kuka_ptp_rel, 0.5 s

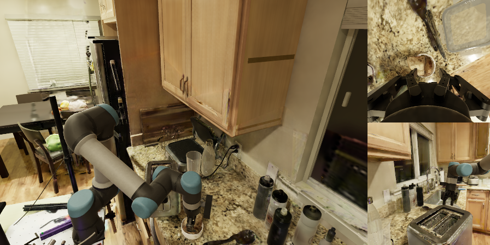R joints -233 -82 110 -115 -79 -14, 441 -279 131, 12 16 -98, -61 -76 -20, 63. Camera 127 -846 919, 39 82 -42, 90 -43 0

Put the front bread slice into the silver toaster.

PTP_REL {A1 -0.15, A2 0.31, A3 1.88, A4 -3.13, A5 0.05, A6 3.78}
GRIP(34.2)
